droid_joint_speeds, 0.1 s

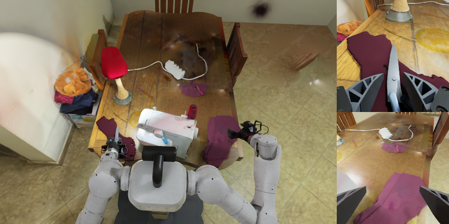R joints 42 39 -26 -119 42 50 47, 357 -413 267, 73 31 -61, 38 -92 -2, 89. L joints 132 -70 -98 -123 -28 26 13, 347 322 30, 81 12 -58, 14 -99 0, 43. Camera -182 -26 1272, 53 0 -85, 5 -100 3

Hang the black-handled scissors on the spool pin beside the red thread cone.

[0.00, 0.00, 0.00, 0.00, 0.00, 0.00, 0.00, 0.00, 0.01, 0.00, 0.00, 0.02, 0.01, -0.04, -0.01, 0.53]
